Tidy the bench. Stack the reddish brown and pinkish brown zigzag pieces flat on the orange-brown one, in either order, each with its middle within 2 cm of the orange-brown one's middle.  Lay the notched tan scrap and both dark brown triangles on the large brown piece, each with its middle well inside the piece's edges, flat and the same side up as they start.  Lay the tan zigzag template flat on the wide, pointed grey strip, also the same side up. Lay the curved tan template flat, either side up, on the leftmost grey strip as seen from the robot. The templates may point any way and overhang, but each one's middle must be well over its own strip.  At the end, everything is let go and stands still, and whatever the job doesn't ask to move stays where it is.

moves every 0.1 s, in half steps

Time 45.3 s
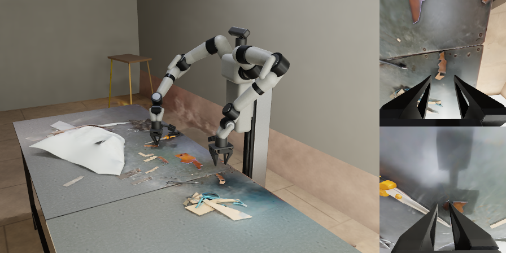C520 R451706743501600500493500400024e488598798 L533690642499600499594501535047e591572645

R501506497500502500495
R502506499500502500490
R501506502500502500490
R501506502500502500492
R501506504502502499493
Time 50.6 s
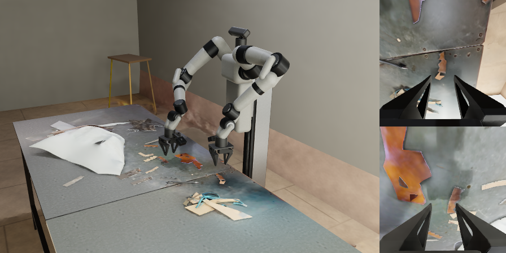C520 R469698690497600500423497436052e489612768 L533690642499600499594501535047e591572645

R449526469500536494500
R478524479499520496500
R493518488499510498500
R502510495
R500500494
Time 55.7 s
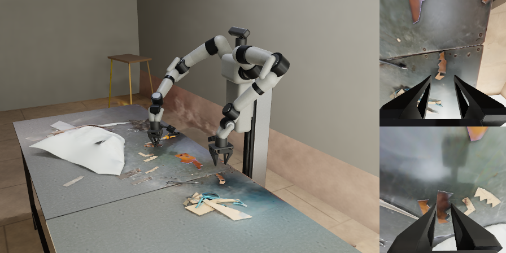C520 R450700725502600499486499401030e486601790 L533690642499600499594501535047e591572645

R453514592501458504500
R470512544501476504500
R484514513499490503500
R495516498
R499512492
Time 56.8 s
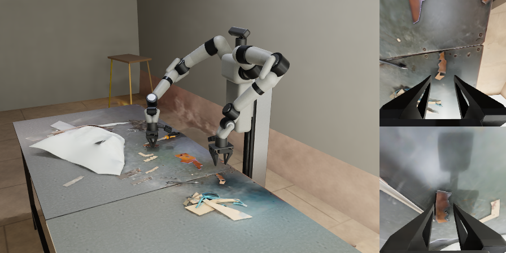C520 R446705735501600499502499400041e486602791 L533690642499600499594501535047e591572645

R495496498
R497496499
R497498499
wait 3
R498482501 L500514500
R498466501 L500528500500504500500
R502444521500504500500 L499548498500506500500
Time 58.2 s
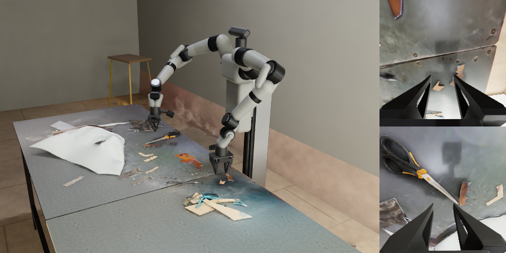C520 R449687756500600500489500401041e493585811 L534701642500600500595500531047e586580642

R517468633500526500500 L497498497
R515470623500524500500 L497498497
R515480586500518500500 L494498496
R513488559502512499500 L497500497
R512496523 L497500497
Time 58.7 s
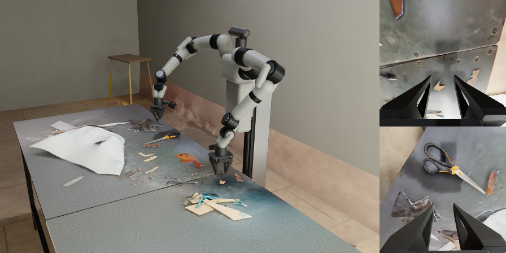C520 R451681778499600501475501403041e503575823 L534701642500600499595500531047e586580642

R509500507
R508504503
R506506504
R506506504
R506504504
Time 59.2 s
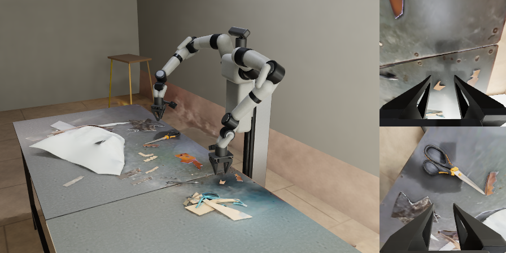C520 R452681778500600501475501403041e503575823 L534701642500600499595500531047e586580642

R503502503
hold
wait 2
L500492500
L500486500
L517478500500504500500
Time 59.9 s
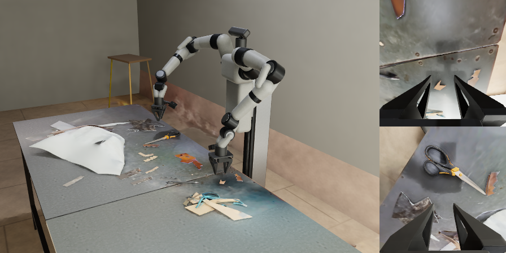C520 R452681779500600501474501403041e503575823 L533700642499600499595501530047e587579643

L532472500500508500500
L571484495499514498500
L596496492499520498500
L596508492499518498500
L581518493499516498500
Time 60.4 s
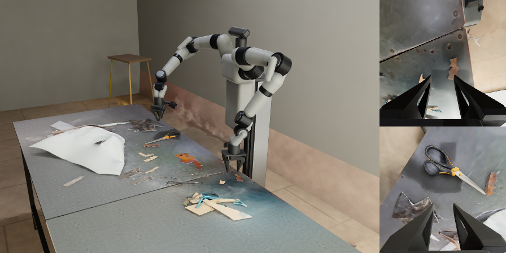C520 R452681779500600501474501403041e503575823 L549698641498600499599502515047e594572646

L550518495499508498500
L530514499
L512506497
L508504499
L507502501
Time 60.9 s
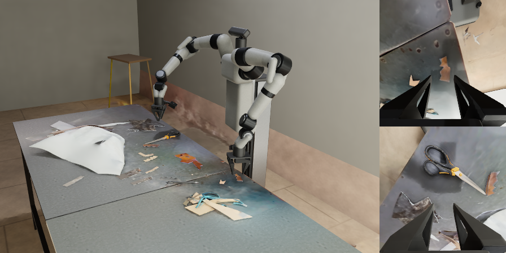C520 R452681779500600501474501403041e503575823 L554701640499600499599502513047e594572646

L507500501
L506500500
L506500500
L505500502
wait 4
L502504499
L504508500
L504510500
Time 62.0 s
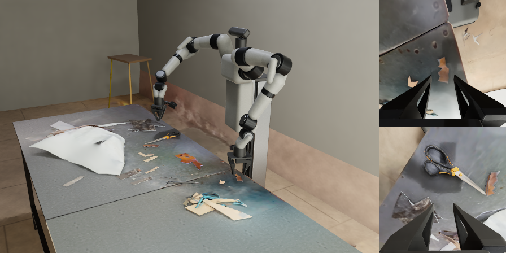C520 R452681779500600501474501403041e503575823 L555701641499600499599501513047e594573646

L506510498502498499500
L502512499
L499512498
L494510502
L494510500
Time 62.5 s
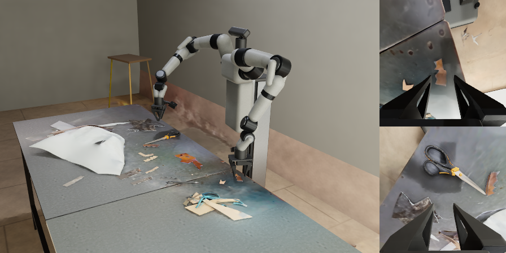C520 R452681779500600501474501403041e503575823 L556704641500600500599500513047e593574645

L495510498
L495508498
L495510498
L494512496
L494510496
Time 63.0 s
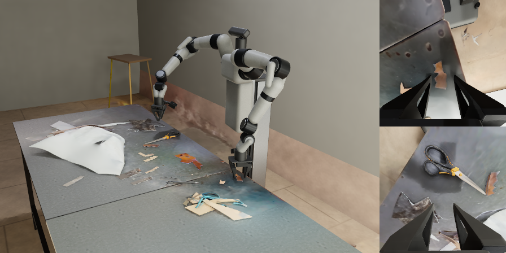C520 R452681779500600501474501403041e503575823 L556706641500600500599500513047e592576644

L500500500
hold
L500498500
L499496498
hold
L498500501
L500502500
L498502501500500500495
L498502501500500500495
L499502498500500500490
L497502499500500500490
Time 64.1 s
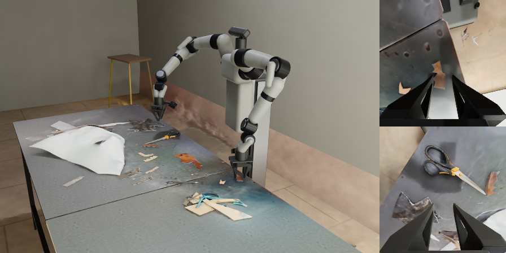C520 R452681779500600501474501403041e503575823 L557706641500600500599500513037e592576644

L496500501500500500490
L496500501500500500490
L497502499500500500490
L497502499500500500490
L496500501500500500490
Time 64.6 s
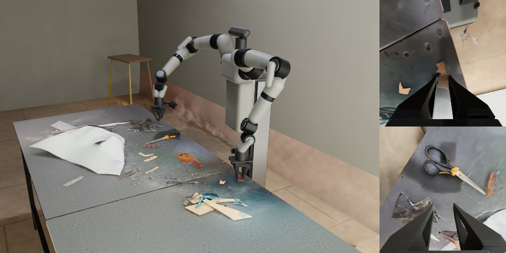C520 R452681779500600501474501403041e503575823 L557706641500600500599500513024e592576644

L496500501500500500490
L496500501500500500495
L496500500500500500495
L497500499500500500495
L496500501501500502505
L496500501
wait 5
L496488500
L496476501
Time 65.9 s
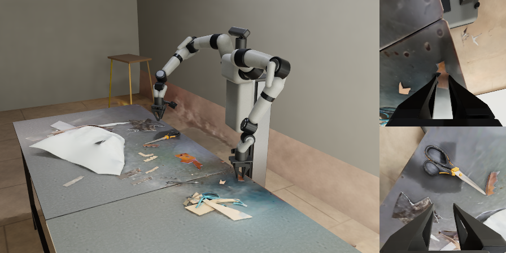C520 R452681779500600501474501403041e503575823 L557706641500600500599500513024e592576644

L483460511500506500500
L474448521499510498500
L444462548500520500500
L425480565500528500500
L406494581500534500500
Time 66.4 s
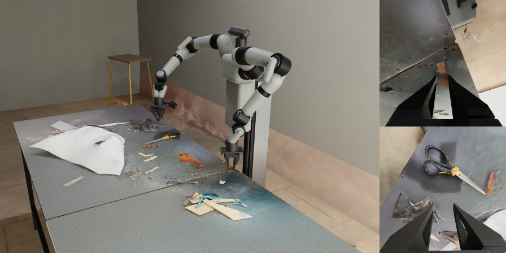C520 R452681779500600501474501403041e503575823 L545698651501600500600499498024e592574645

L395496592503538501500
L388496591501538504500
L389496588501536502500
L392496591501538502500
L390496592501538502500
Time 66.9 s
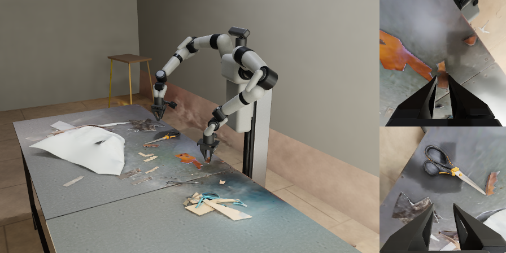C520 R452681779500600501474501403041e503575823 L518698674500600501594500467024e577587642

L393498588500538500500
L393498586500538500500
L394496590501538502500
L394496590501538502500
L396496589500538500500
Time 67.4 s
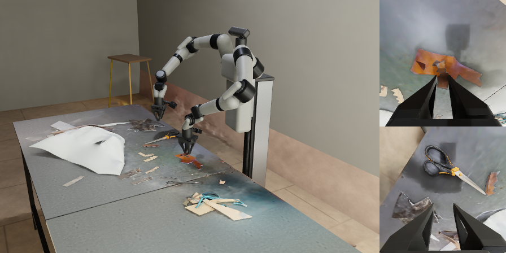C520 R452681779500600501474501403041e503575823 L492698695501600501579500439024e555602647

L393496588498538501500
L394496590499538503500
L395496592501538502500
L396496589500538500500
L397496591498538501500
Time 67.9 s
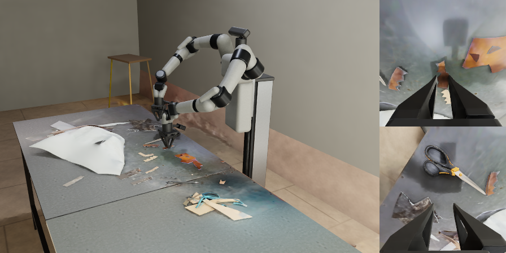C520 R452681779500600501474501403041e503575823 L465698715501600500556500417024e531612665

L398498595501538502500
L402498598501538502500
L419506582501530502500
L440512576502524499500
L468518549502516499500
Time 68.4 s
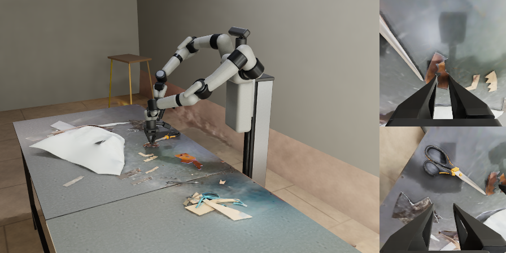C520 R452681779500600501474501403041e503575823 L443700731499600498534499406024e513612696

L495520535501510497500
L505520522503504497500
L507518506
L509512501501502497514
L504504499500502500512
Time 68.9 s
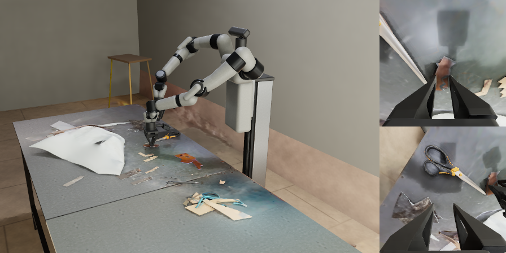C520 R452681779500600501474501403041e503575823 L443704735500600500531500405031e511613704

L501500497498502501507
L499498496
L498498494
L498500494
hold
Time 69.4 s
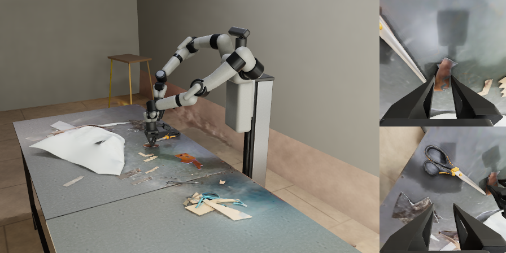C520 R452681779500600501474501403041e503575823 L443704735500600500530500405035e511612704

hold
hold
hold
L501490497
L501478497
L498466475500490500500
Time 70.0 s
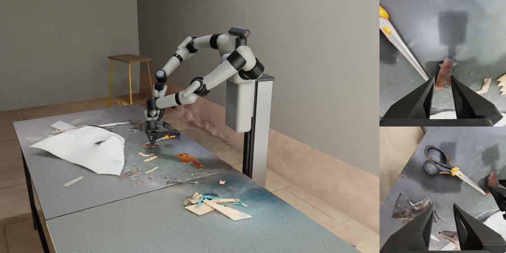C520 R452681779500600501474501403041e503575823 L444701736501600500530500405035e511610701

L497462450498482501500
L501476400496466501511
L504488367496454501511
L514504341496448500511
L516512336495446498505
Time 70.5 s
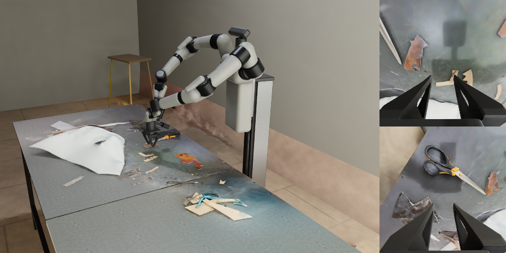C520 R452681779500600501474501403041e503575823 L445697712499600501560501420047e517605682

L515522367497454497500
L511528399499464498500
L507528448502480499500
L504526479502490499500
L503514490
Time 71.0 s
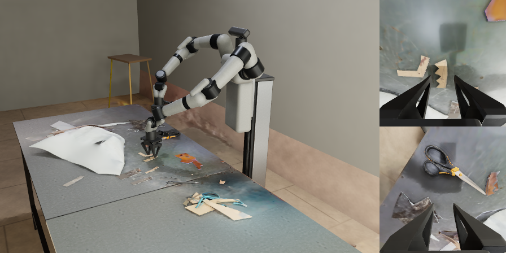C520 R452681779500600501474501403041e503575823 L448702694500600499575500434048e521606673

L497504499
L496500501
L496500501
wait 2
L494506502
L493510505501498502500
L497512510
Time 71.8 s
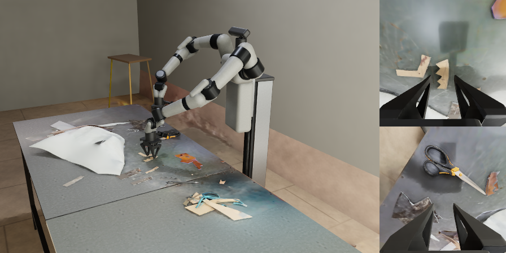C520 R452681779500600501474501403041e503575823 L447703695499600500576500435048e521607675

L501510508
L501510502
L499510498
L500508500
L501508502
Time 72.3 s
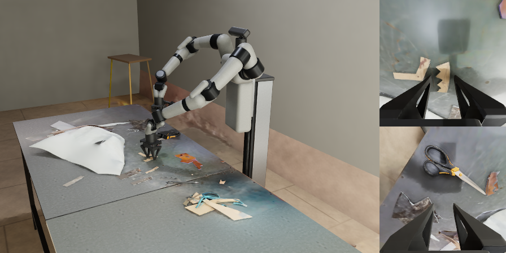C520 R452681779500600501474501403041e503575823 L447706695499600500577500436048e520608676

L499508503
L501506502500500500495
L503504501500500500495
L503504503500500500490
L503504501500500500490
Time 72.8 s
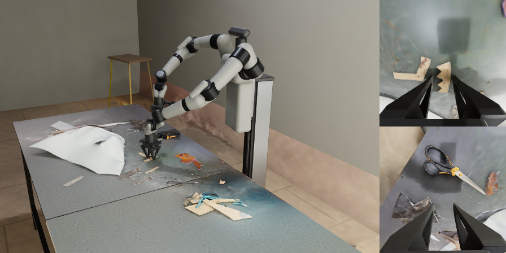C520 R452681779500600501474501403041e503575823 L446706695499600499577500436039e520608676

L503504501502500499490
L503504503502500499490
L504504505502500499490
L504504505500500500490
L503504503500500500495
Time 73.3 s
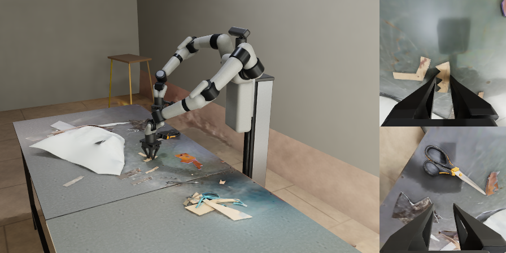C520 R452681779500600501474501403041e503575823 L446706695499600499577500436029e520608676

L503504501500500500495
L503504503502500499495
L503504503502500499505
L503504501
L501504504
L503504503
L503504503
L501504504
L503504501
L503492503
L503480503
L495462487498494501500
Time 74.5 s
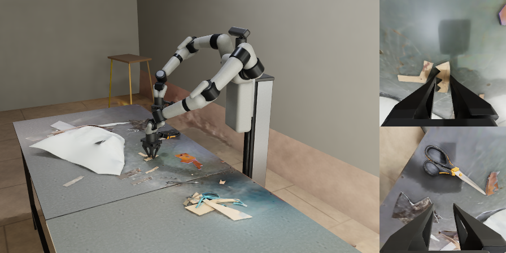C520 R452681779500600501474501403041e503575823 L447705697499600501577502436029e521608675

L484450461495486504500
L467458425494472511500
L460476402493460514500
L454488385497450519500
L451496378497446520500
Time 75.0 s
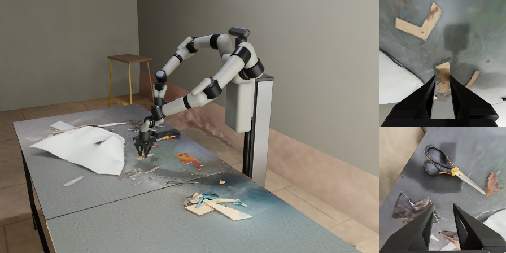C520 R452681779500600501474501403041e503575823 L436697677486599496592511462029e522605671

L452504377499446520500
L454508387502450521500
L461512425503462518500
L470520452503472512500
L485524484502488506500
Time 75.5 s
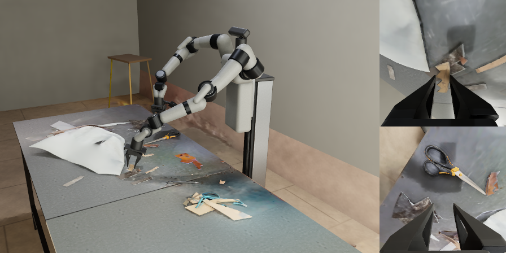C520 R452681779500600501474501403041e503575823 L426698651473595488596528498029e519610675

L501530504
L503522512
L497508508
L494498507500500500514
L496496506500500500512
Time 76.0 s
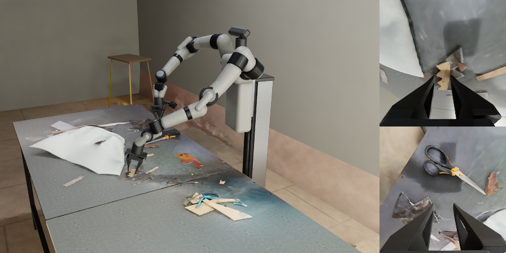C520 R452681779500600501474501403041e503575823 L427703652474596489596526499036e520616676

L495494504500500500507
L496494501
L496492500
L496492500
L498494501
